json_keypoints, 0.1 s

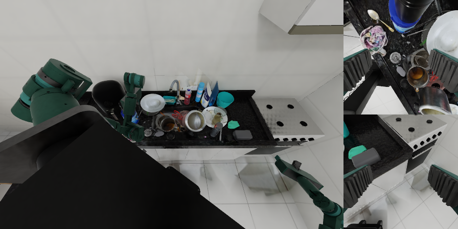R 562 -456 240, 75 2 -66, 1 -100 -1, 80. L 307 562 326, -2 20 -98, 99 14 1, 80. Base. Head 34 56. Camera 50 45 986, 46 32 -83, 56 -83 -1
{"right": {"points": [471.9, -457.5, 319.2, 561.5, -405.6, 240.6, 562.7, -505.6, 239.6]}, "left": {"points": [309.0, 538.1, 444.0, 356.3, 568.9, 326.9, 257.3, 554.9, 326.0]}, "base": [0.0, 0.0, 0.000], "head": [0.600, 0.978]}

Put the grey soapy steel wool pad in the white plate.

{"right": {"points": [472.1, -457.4, 305.9, 561.6, -405.6, 227.2, 562.7, -505.6, 226.1]}, "left": {"points": [309.1, 538.1, 430.5, 356.3, 568.8, 313.4, 257.3, 554.9, 312.5]}, "base": [-0.2, 0.0, 0.000], "head": [0.598, 0.977]}
